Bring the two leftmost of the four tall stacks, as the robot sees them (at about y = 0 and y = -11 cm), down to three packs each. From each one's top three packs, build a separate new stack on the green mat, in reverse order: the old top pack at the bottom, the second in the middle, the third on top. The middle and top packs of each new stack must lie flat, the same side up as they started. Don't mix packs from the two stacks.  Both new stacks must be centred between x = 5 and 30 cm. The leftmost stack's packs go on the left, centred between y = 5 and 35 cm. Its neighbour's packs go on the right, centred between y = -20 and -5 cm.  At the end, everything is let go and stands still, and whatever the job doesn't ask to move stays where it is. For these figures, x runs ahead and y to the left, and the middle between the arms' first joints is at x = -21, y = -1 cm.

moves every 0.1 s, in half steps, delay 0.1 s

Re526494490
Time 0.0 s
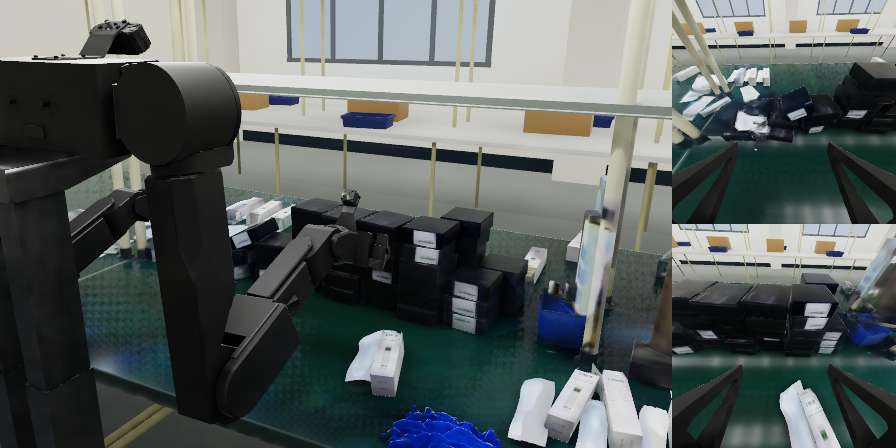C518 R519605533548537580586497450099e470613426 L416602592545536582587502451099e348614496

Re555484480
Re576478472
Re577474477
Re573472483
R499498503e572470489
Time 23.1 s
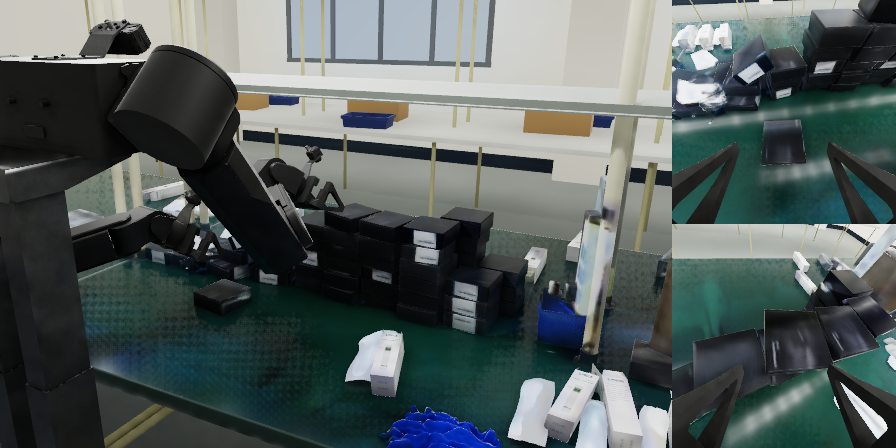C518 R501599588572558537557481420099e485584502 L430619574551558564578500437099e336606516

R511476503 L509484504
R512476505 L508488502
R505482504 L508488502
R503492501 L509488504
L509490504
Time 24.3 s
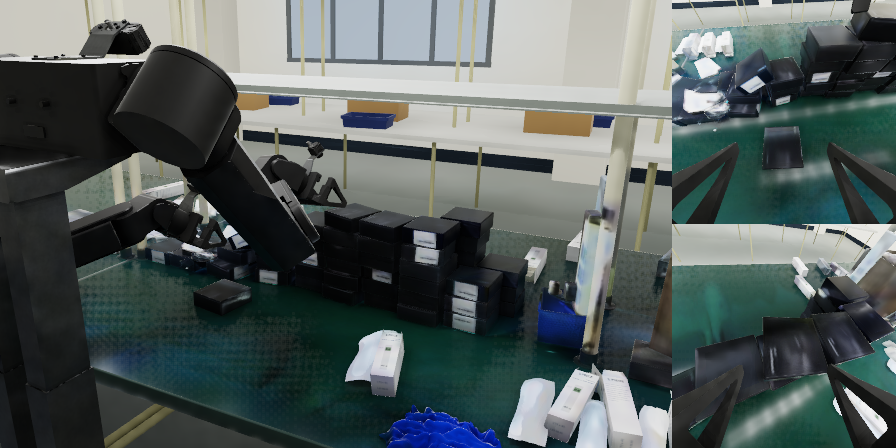C518 R502597588573556538556482420099e487582503 L432613575551557564578500437099e338606518

L503508501
L500506500
L498506501
L498506501
L498506501
L498506501
hold
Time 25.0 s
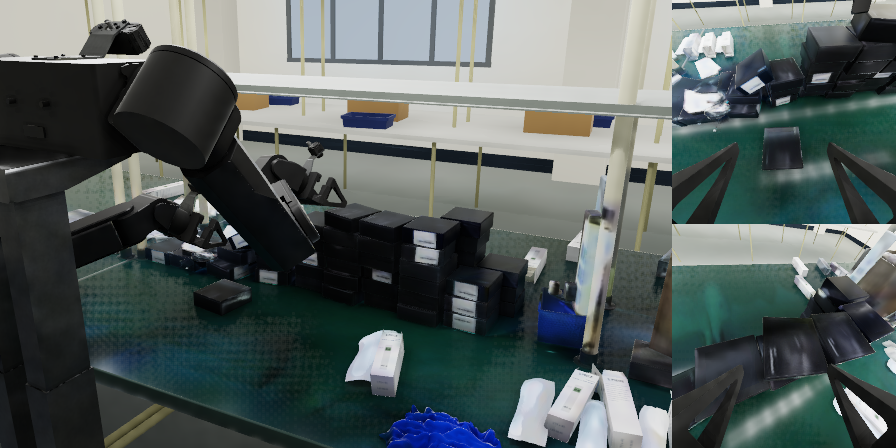C518 R502597588573556538556482419099e487582503 L432613575551557564578500437099e339606518

hold
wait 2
R497502499500494500500
R496504498500488500500
R503514498500488500500
R508526498498488501500
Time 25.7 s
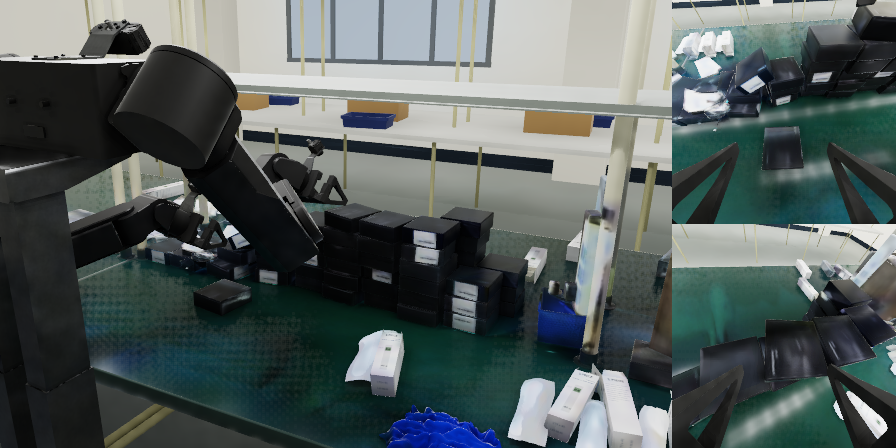C518 R503595589571556543560483422099e489582502 L432614575551558564578501438099e339606518

R506540494495490503500
R511542491497492502500
R515534489
R513528486e513508483
R508520486e515504487
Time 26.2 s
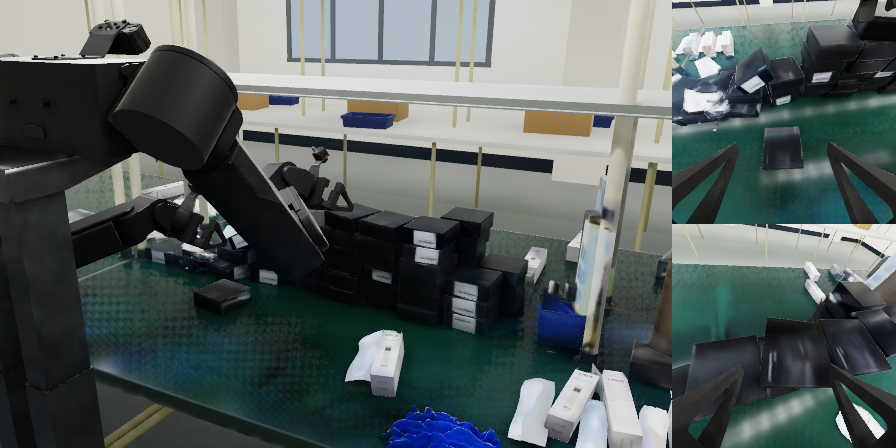C518 R505600589568556547566483427099e492584498 L432614575551558564578501438099e339606518

R508510486
R506508487
R505508488
R504512484
R504516484
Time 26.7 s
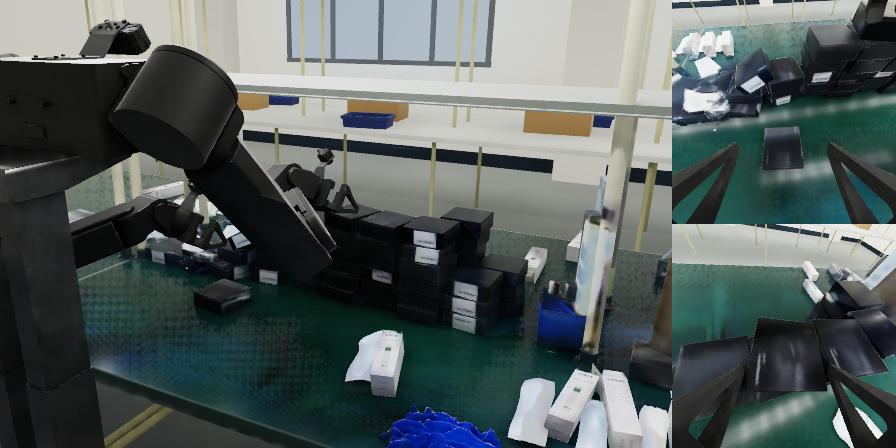C518 R508600587568555548565483426099e495584496 L432614575551558564578501438099e339606518

R501518486499498503500
R499522487
R501524486501498506500
R502526487503498510500
R505524485506500510500
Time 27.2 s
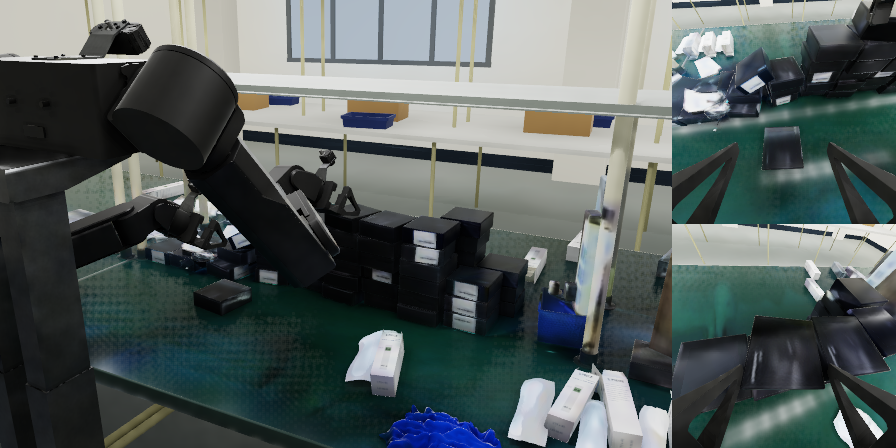C518 R508601586566556550567486427099e496585494 L432614575551558564578501438099e339606518

R506522487507500512500
R503524489507500512500
R504524491506500510500
R496522498505502509500
R489520504501502506500
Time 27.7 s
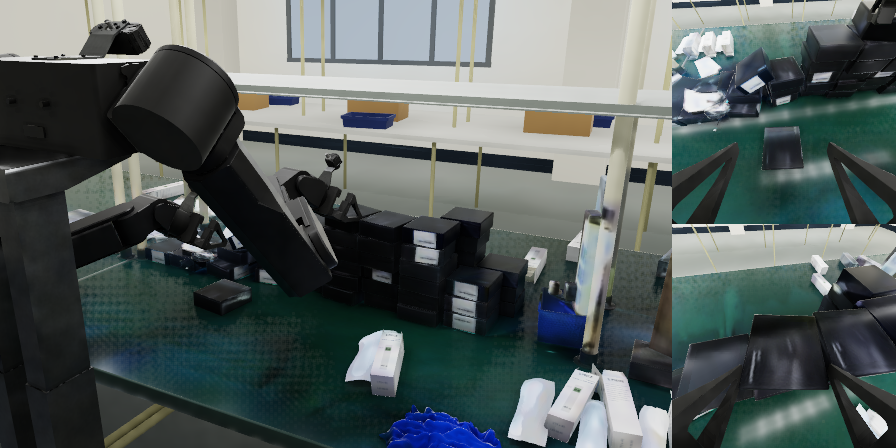C518 R509602586561556556569497427099e495589490 L432614575551558564578501438099e339606518

R483522507499502505500
R481520511
R484526509498506504500
R487532505496510505500
R486532503496508505500e484496516
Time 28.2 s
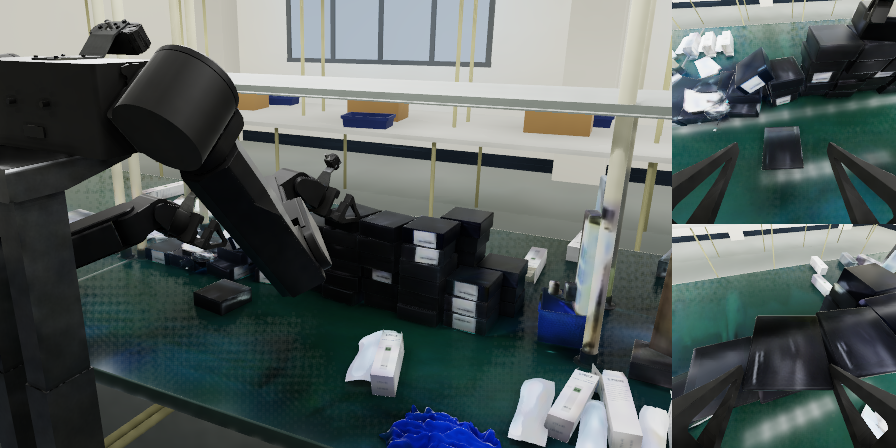C518 R508603587562555556567500425099e493589491 L432614575551558564578501438099e339606518

R491528501495504503500e493496511
R500522500495502499500
R503518498
R502518499
R499514498
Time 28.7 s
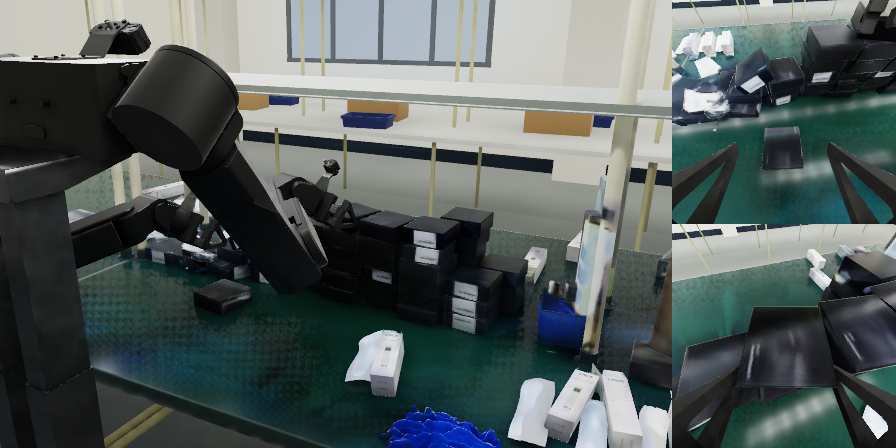C518 R507606587563557553564500423099e491589493 L432614575551558564578501438099e339606518

R499516498
R497514499
R497514499
R496512500
R494508501
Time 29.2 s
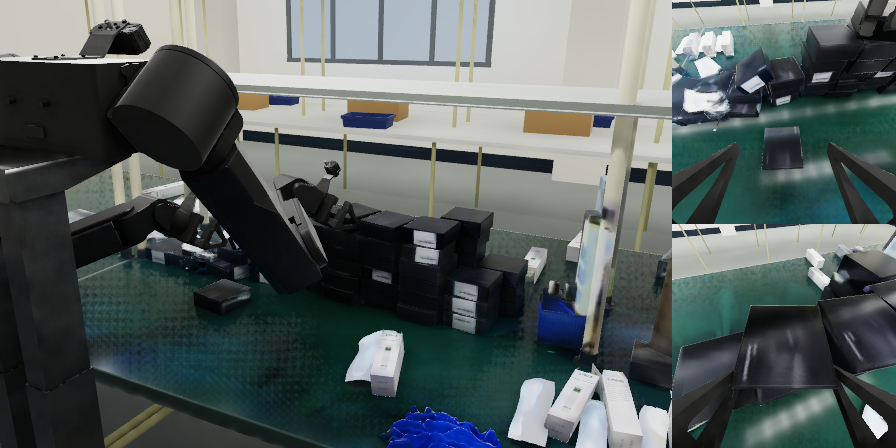C518 R508607587563557552564499423099e491589493 L432614575551558564578501438099e339606518

R496504500
hold
hold
hold
R500500500500502500480
R500498500500502500480
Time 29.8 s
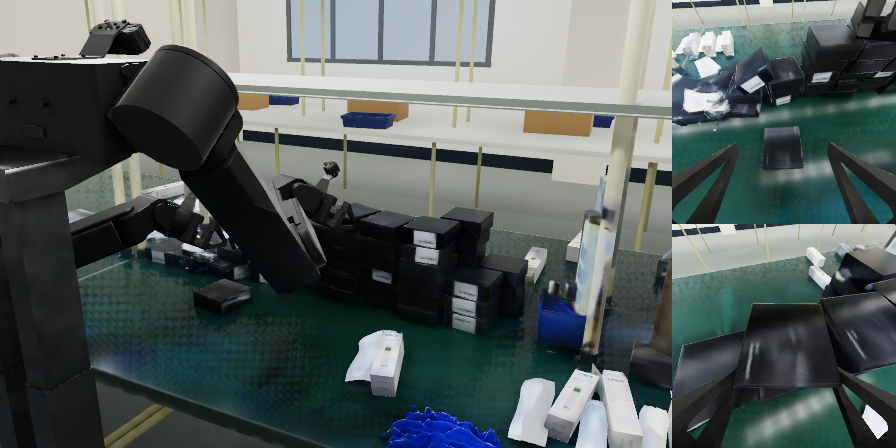C518 R507607587563557552564500423097e491589493 L432614575551558564578501438099e339606518

R489480504500494500486
R479462507500488500486
R465444499502478499486
R455426494506470494490
R465432467509474492490
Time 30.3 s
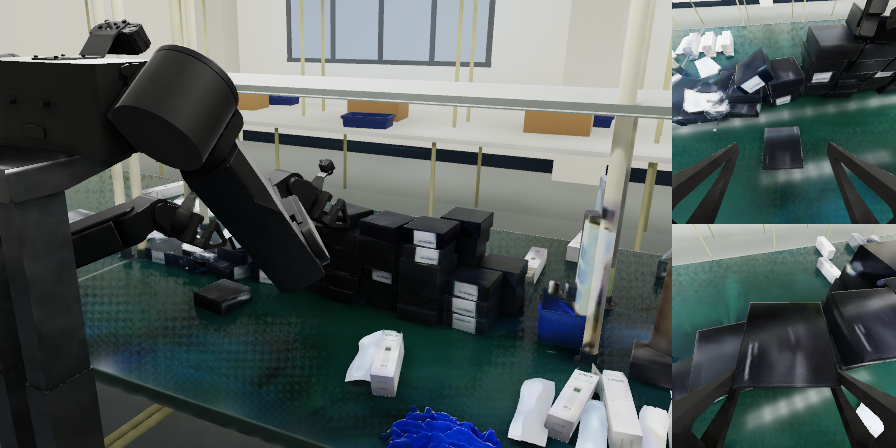C518 R502605587556563554570499429095e493589492 L432614575551558564578501438099e339606518

R473456444510478494490
R469478430508476498490
R476492449503484498490e530510453
R476482454507484496490
R473474449508482498490
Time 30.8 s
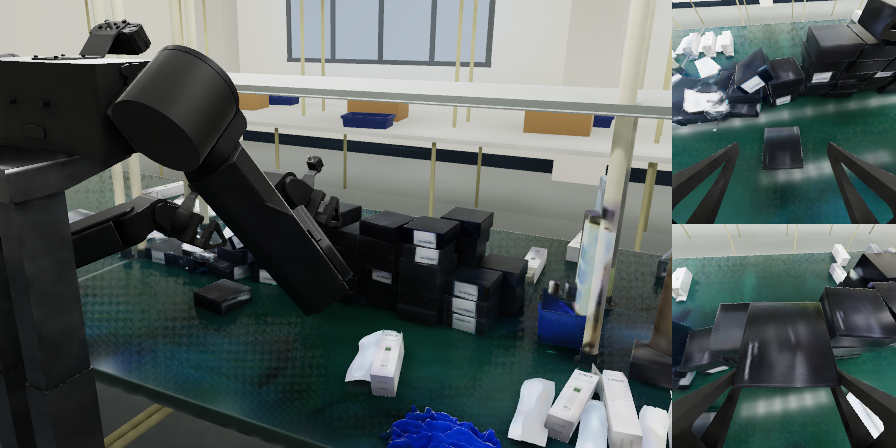C518 R496602575548561563580498440095e501591480 L432614575551558564578501438099e339606519

R466478429509478499490
R478492446503484498490
R477498448504484500490 L518496508500506500460
R472500447506478499490 L534494515500512500460
R465506430504474500490 L543490526502512499463
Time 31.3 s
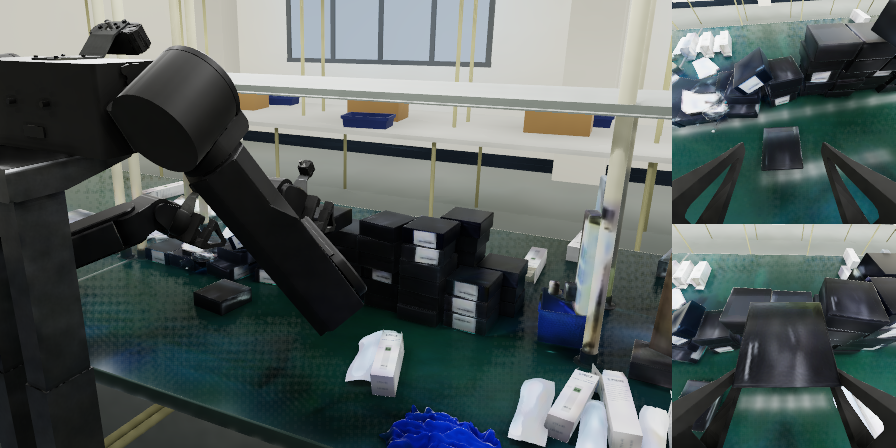C518 R491601563540559570587499452095e506593469 L434614576552558563577501436075e339606520

R484508447502484499490 L528492516502508499483
R485514462504492500490 L538496518499510498500
R479526468507494500490 L559494522497518499500
R476548454503494501490 L570484538502520499500
R484536463 L546486524502510499500
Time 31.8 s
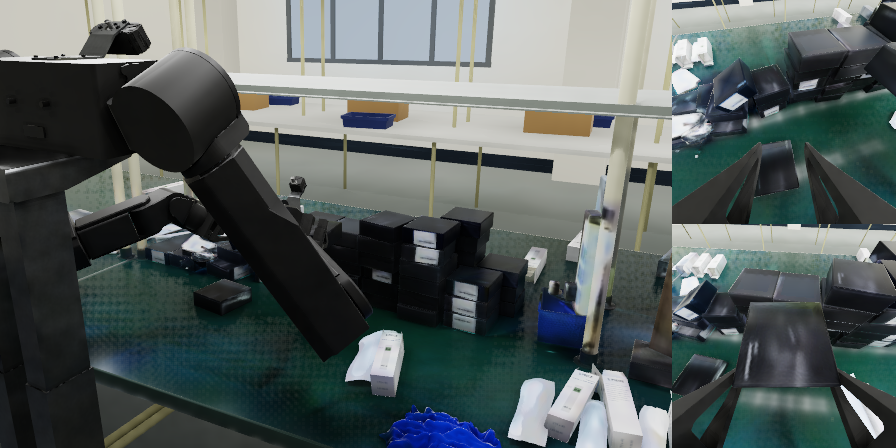C518 R487609552533558574591500459095e507597456 L444612581560558556568500427047e345604529

R496534477 L545498518500510500500
R497540490506496499490 L560498516497518499500
R501566481 L572492530498520501500
R505558476495502499490 L548482528503510498500
R509550483 L547494522499512498500
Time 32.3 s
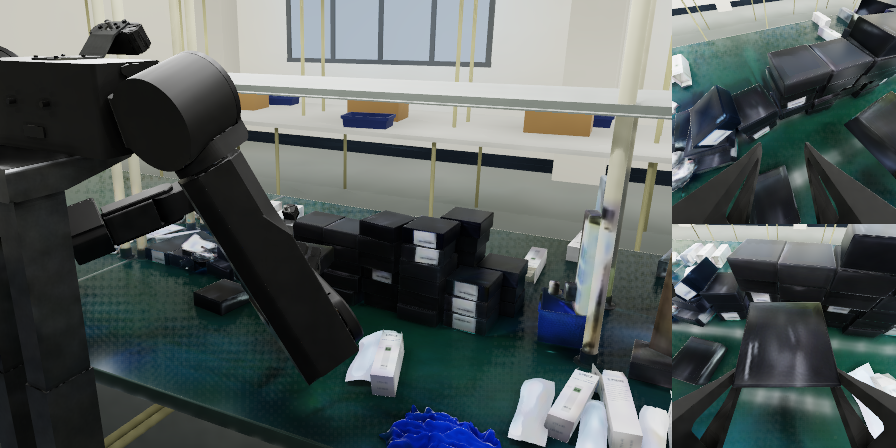C518 R483623547530558576593501462095e503601447 L457609588566557548558501418047e354600539

R507546492 L555502515496518500500
R504554486 L557494527498514501500
R503556482 L552482526502512499500
R502540487 L540496514500510500500
R500526496 L534504508497508499500
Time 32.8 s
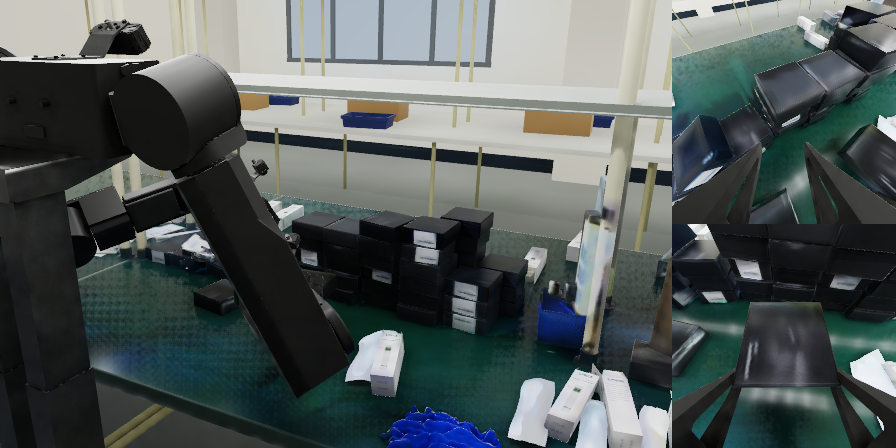C518 R485636544532558575592498461095e501603442 L468608593572557540547501412047e361595547

R497516499 L529498506497508499500
R495514499 L526494506500506500500
R497512499 L524492505500504500500
R497510499 L523494500499506498500
R496508500 L523494500499506498500
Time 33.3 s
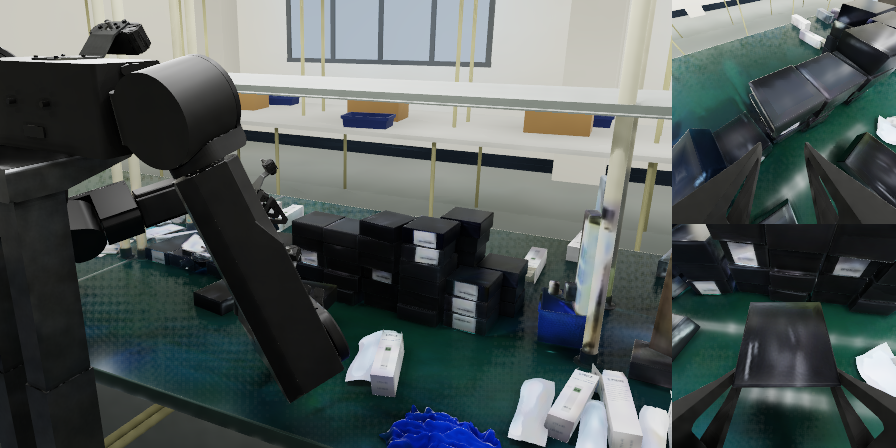C518 R485641543532558575592498461095e499604441 L472608595573558536543501410047e365593550

R497508499 L521496504
R496506500 L520494502499504498500
L516496496
R497496502 L511496496
R497492502 L510496494
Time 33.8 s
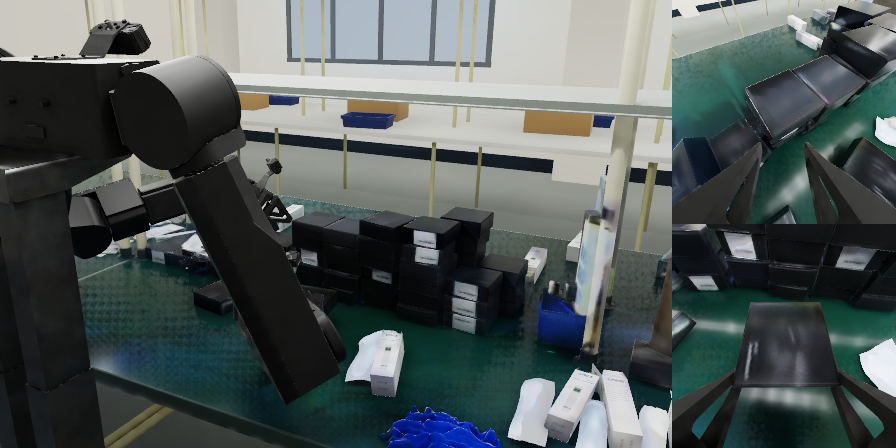C518 R485644543532558574592498461095e498604440 L475608596574558534541501409047e367591552

R497492502 L510494494
R497490502 L510494494
R498490504 L510494494
R497490502 L507494496
R495492503 L503498498
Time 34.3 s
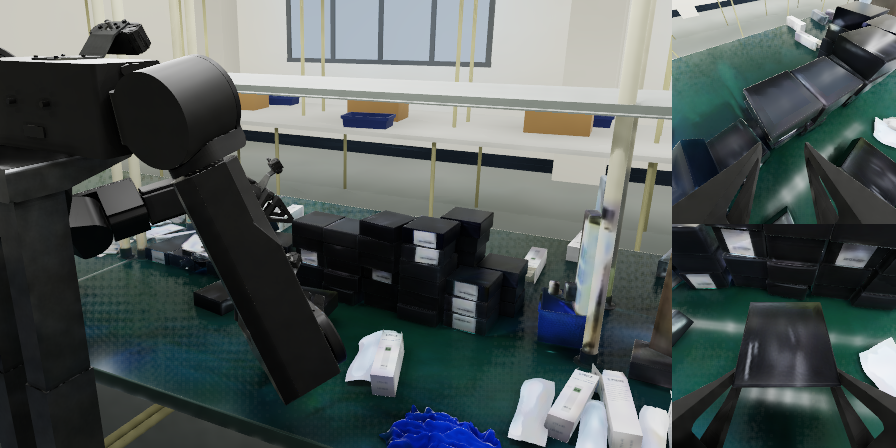C518 R485644542533559574592498461095e498604440 L475607596574558533541500409047e367591552

R495492503
R495492503
R497494502
hold
hold
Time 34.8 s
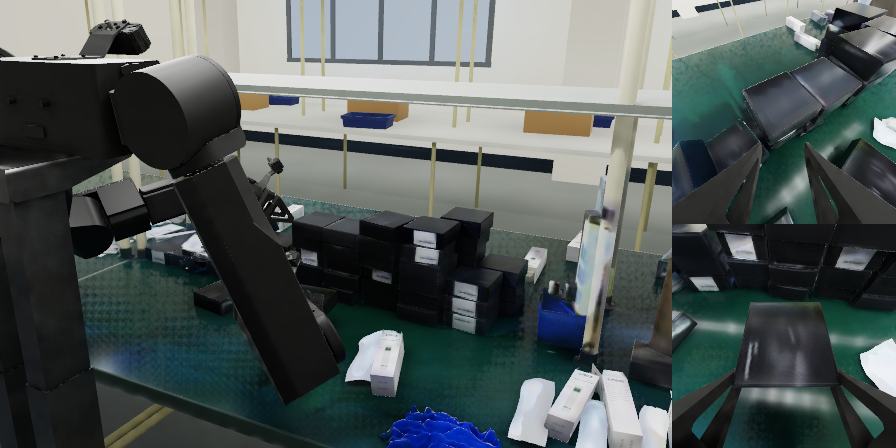C518 R485644543532558575592499461095e498604440 L476607596575558533540500409047e368591552

hold
R500518500 L500520507500498500500
R500536500 L500542516500494500500
R504554495 L498552524499494503500
R508564491493502500490 L497550527
R512556489493504500490 L497532534
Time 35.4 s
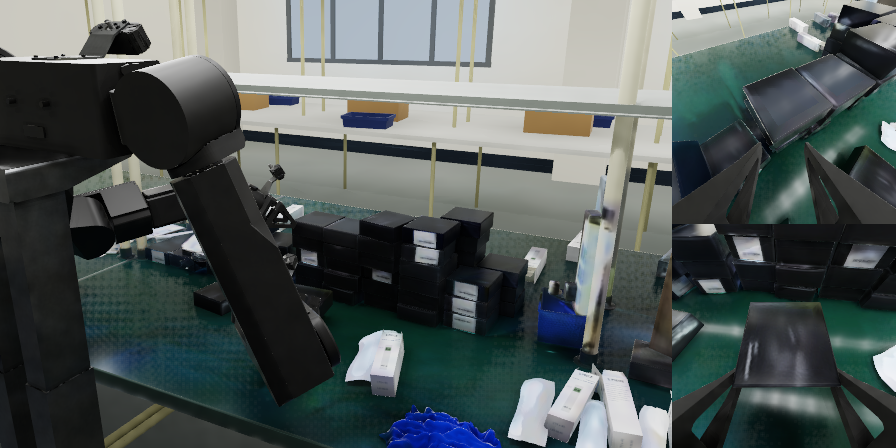C518 R483646544530555578593501463095e496605440 L477613598575556534542499409047e369591552

R511544491495504499490 L497512543
R509532495 L500498544
R508524493 L501500541
R509518495495500499514 L500504539
R508518493495500499506 L497506543
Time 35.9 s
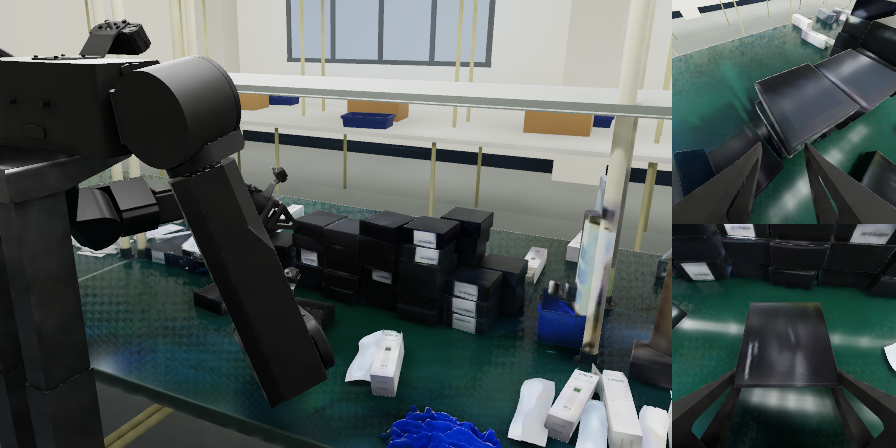C518 R484653543531557576592501462095e494606440 L478615606575557534541500409047e372588556

R509514492496502498505 L496506546
R507512489 L495506544
R506506483 L496506537
R505500476 L494506526
R503492468 L489494509
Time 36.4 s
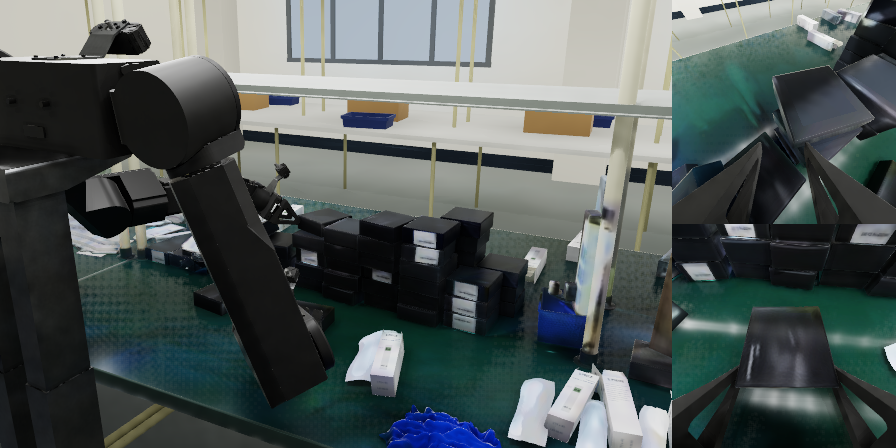C518 R483652543531557576592501462099e494606439 L478615615575557535542501409047e375583559

R501488465 L482480497
R507470468 L491460492495490496540
R508452474 L502444487492482491540
R509436488 L516458475490480487539
R509430499 L532470456488482486519
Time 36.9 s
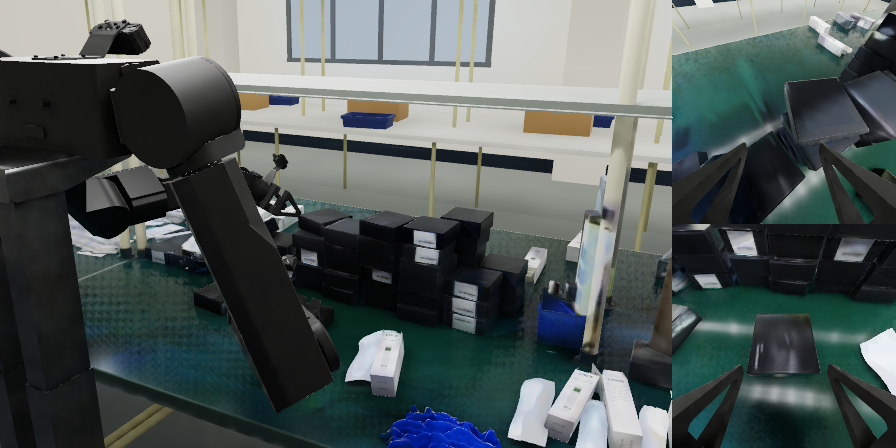C518 R483643539532558575592501460099e496605436 L476609616570559540552496415086e375584558

R510440506 L537480451490488490508
R515434514 L527480464494492490500
R518438511 L509484483497492495500
R519438512 L505490488497492495500
R518450511 L507492484498494497500
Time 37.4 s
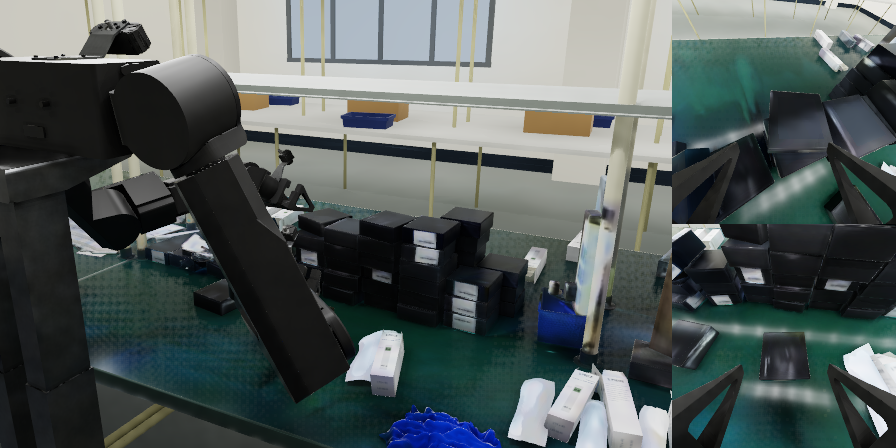C518 R483627540531559575592502461099e501602439 L483605610570557543561485422098e381589553

R515464505 L507494484
R514472504 L505494488
R515474505 L500496493
R516478504 L499498494
R514486501 L500498493
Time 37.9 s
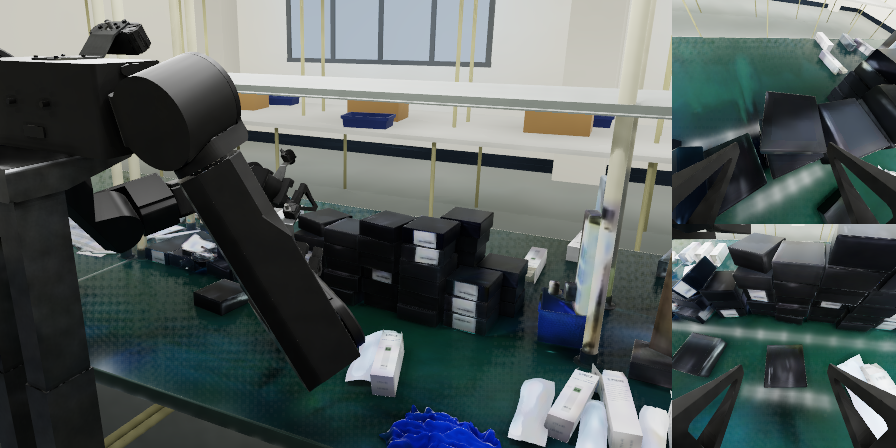C518 R484618543530558576592502461099e504600444 L484605608569557544562483423098e383589552

R516490500 L500498493
R514490501 L500498493
R516492500 L500498493
R513496499 L505500493
R514502497 L507500492
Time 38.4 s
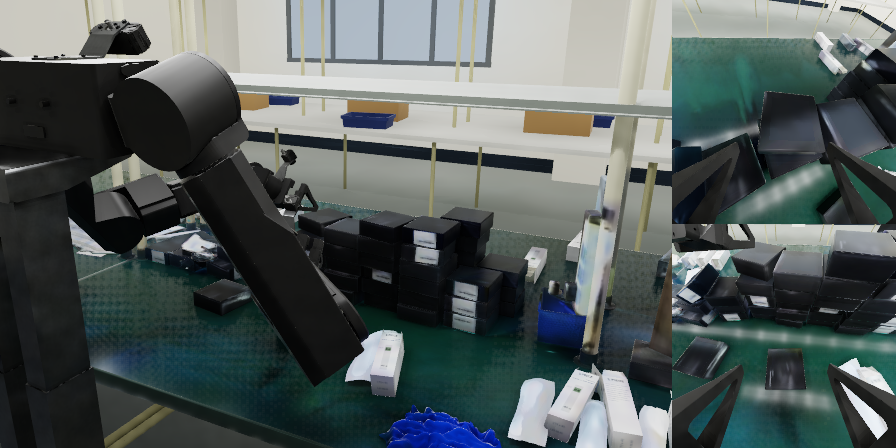C518 R484614544530558576592502462099e506599445 L485605607569557544562483423098e383590552

R514506497 L505500493
R514506497 L500502496
R514506497 L496502500
R514506497 L496502500
R511506498 L496502500
